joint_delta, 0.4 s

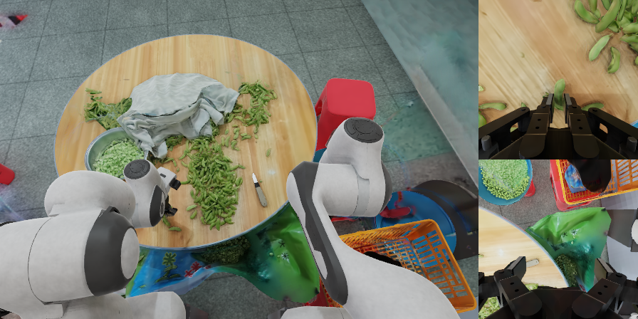R joints 0 -42 0 -154 1 111 45, 326 -226 304, 0 1 -100, -100 0 0, 85. L joints 14 0 -9 -163 -1 162 -11, 361 267 55, 0 0 -100, -45 -89 0, 13. Camera 6 -21 1063, 50 3 -87, 4 -100 -1

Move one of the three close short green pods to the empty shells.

L551511554512504499370500
